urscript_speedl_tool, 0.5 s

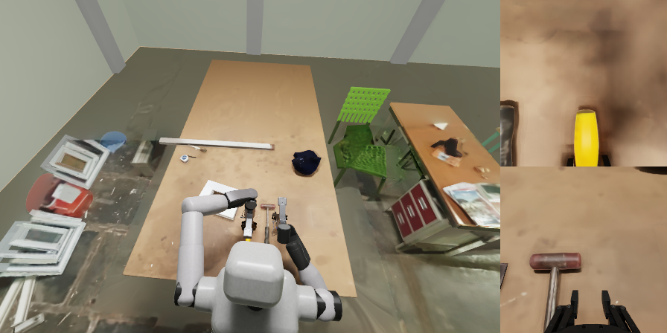R 195 1142 542, 5 70 71, 100 0 -8, 29. L 18 1201 459, -2 97 -25, -100 0 8, 36. Camera 1221, 2 79 62, 100 -2 0

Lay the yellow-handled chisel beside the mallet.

speedl(in_tool([0.000, 0.000, 0.000, 0.00, 0.00, 0.00]), a=5) # right
rq_move(148) # right
speedl(in_tool([0.020, 0.002, -0.123, 0.00, 0.00, 0.00]), a=5) # left
rq_move(122) # left
